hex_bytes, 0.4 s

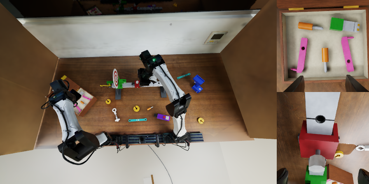R 4 699 340, -40 92 -5, 12 0 -99, 68. L -438 713 215, -34 91 23, 57 0 82, 40. Camera 909, -1 94 35, 100 1 0

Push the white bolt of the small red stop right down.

7847D37857FE7DB7538FB80080080080080080091B
